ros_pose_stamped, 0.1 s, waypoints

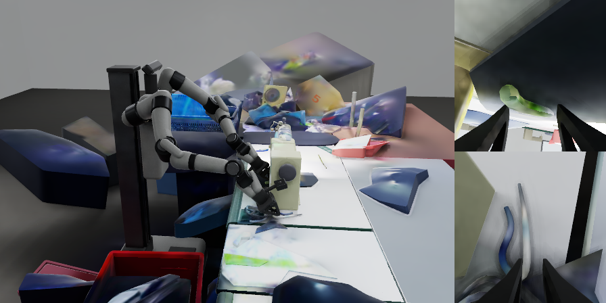R 585 -420 36, 62 27 -74, 26 -96 -14, 19. L 558 -77 25, 62 15 -77, -42 89 -16, 44. Camera 548 -1809 788, -11 93 -34, 99 11 0
right_pose: {position: {x: 0.5853, y: -0.4196, z: 0.0361}, orientation: {x: -0.927, y: -0.097, z: -0.345, w: 0.112}}
right_gripper: {position: 0.0190}
left_pose: {position: {x: 0.5577, y: -0.0772, z: 0.0246}, orientation: {x: -0.231, y: 0.911, z: -0.004, w: 0.341}}
left_gripper: {position: 0.0438}

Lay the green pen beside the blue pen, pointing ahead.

right_pose: {position: {x: 0.5886, y: -0.4181, z: 0.0406}, orientation: {x: -0.926, y: -0.100, z: -0.348, w: 0.113}}
right_gripper: {position: 0.0199}
left_pose: {position: {x: 0.5584, y: -0.0782, z: 0.0238}, orientation: {x: -0.227, y: 0.914, z: -0.013, w: 0.337}}
